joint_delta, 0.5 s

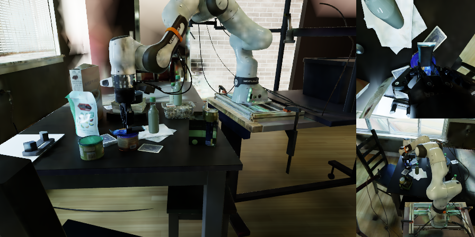R joints 16 52 10 -83 -10 133 18, 657 297 77, 0 2 -100, -21 98 2, 38. Camera 649 1162 402, -21 -93 -32, -98 22 0

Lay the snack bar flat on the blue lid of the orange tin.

R506501494502493497514463
